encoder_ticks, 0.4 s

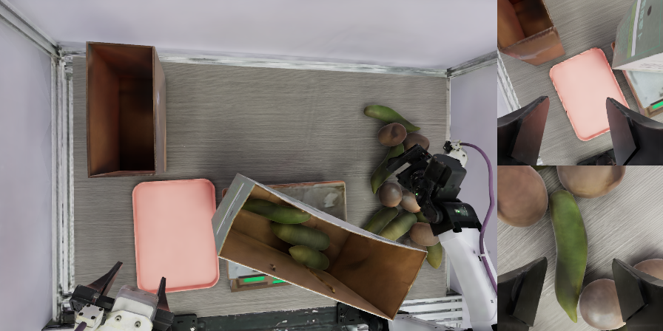R joints -3 108 77 -28 23 29, 437 -372 76, 47 -40 -79, -62 -78 3, 73. L joints 7 78 114 -79 23 20, 283 290 381, 71 -29 -64, -38 -93 0, 65. Camera 455 204 852, -1 -17 -99, 0 -99 17
2017,3273,2925,1730,2306,2377,73,2132,2935,3343,1148,2309,2275,65

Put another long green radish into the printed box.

2015,3321,2873,1860,2301,2358,73,2132,2935,3343,1148,2309,2275,65
